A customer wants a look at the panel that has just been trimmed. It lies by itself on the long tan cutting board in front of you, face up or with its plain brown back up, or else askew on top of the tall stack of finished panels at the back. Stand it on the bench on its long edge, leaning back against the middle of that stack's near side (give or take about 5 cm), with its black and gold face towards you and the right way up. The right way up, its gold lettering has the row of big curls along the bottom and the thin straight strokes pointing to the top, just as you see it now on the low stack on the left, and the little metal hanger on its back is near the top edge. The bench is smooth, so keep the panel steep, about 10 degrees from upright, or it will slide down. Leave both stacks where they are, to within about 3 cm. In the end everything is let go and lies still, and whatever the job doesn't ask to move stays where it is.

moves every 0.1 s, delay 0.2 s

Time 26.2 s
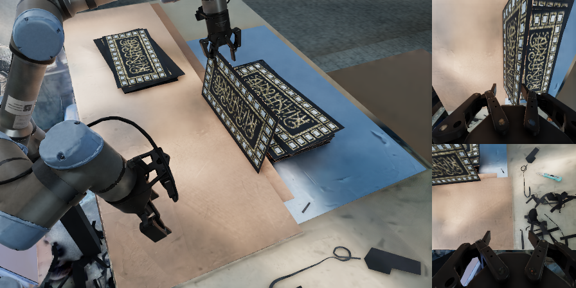C547 R471658345531593519539506408088 L509655491517598488590489542061

hold
hold
hold
hold
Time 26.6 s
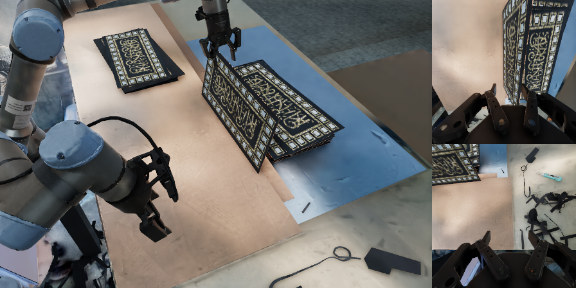C547 R471658345531593519539506408088 L509655491517598488590489542061

hold
hold
hold
hold
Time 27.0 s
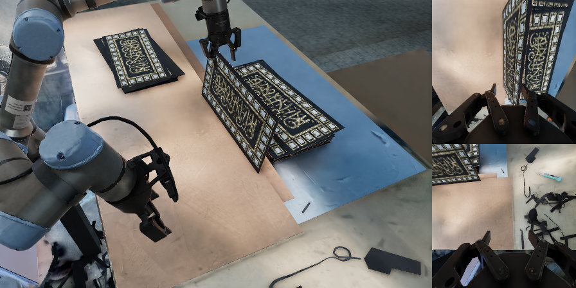C547 R471658345531593519539506408088 L509655491517598488590489542061

done
